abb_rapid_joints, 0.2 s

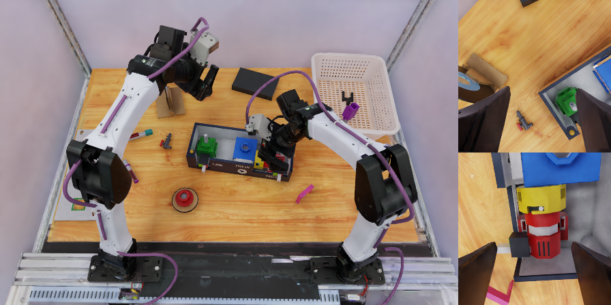R joints 25 101 76 -47 -23 -49, 319 -115 100, 8 46 -88, 97 -23 -3, 83. L joints -19 109 111 -44 16 19, 464 105 262, 57 -50 -65, -69 -72 -5, 73. Camera -171 17 974, 50 1 -87, 1 -100 0
T_ROB_R: MoveAbsJ [24.7,101.2,75.9,-47.4,-22.6,-48.5], vmax, fine, tool0;
T_ROB_R: g_MoveTo 83.0;
T_ROB_L: MoveAbsJ [-19.3,108.8,110.8,-44.4,16.4,18.6], vmax, fine, tool0;
T_ROB_L: g_MoveTo 73.1;

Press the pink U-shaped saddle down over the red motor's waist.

T_ROB_R: MoveAbsJ [25.5,97.2,75.0,-54.1,-13.2,-35.7], vmax, fine, tool0;
T_ROB_R: g_MoveTo 84.4;
T_ROB_L: g_MoveTo 73.6;
